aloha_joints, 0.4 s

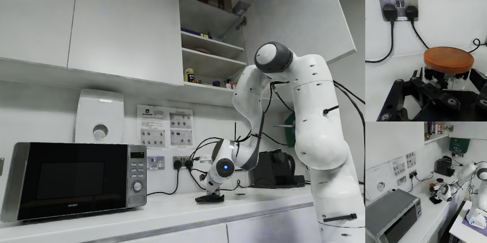R joints 22 -3 -5 -151 -132 122 -24, 570 38 95, 92 -37 -14, -38 -93 1, 88. Camera -351 599 124, 88 -39 27, -39 -92 -5
[0.383, -0.058, -0.087, -2.632, -2.300, 2.132, -0.416, 1.00]

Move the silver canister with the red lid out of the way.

[0.385, -0.040, -0.088, -2.619, -2.301, 2.132, -0.406, 0.39]
